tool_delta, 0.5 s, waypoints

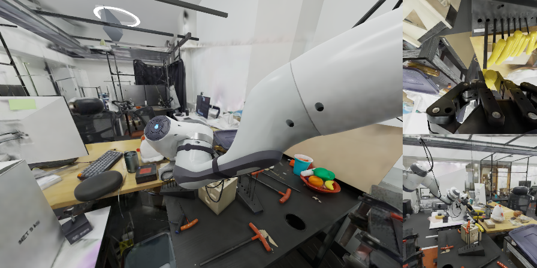R -86 334 533, 6 71 70, -99 14 -5, 19. Camera 564, 0 35 94, 100 -1 0

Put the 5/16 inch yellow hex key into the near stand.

R409433481478514469481
